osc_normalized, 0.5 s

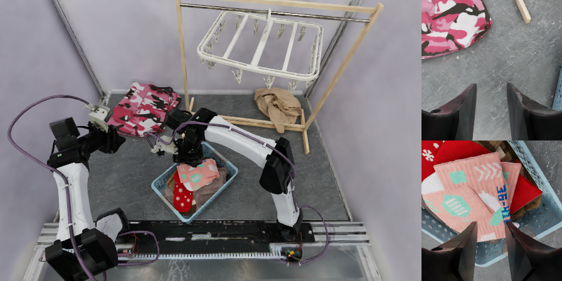R 222 49 162, 0 29 -96, 99 11 4, 31. L 278 311 238, 81 -40 -43, -44 -90 0, 32. Camera -193 1 891, 57 -2 -82, -1 -100 2

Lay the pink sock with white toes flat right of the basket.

[-0.024, 0.112, -0.027, -0.041, 0.011, 0.134, 0.28, 0.000, 0.000, 0.000, 0.000, 0.000, 0.000, 0.27]
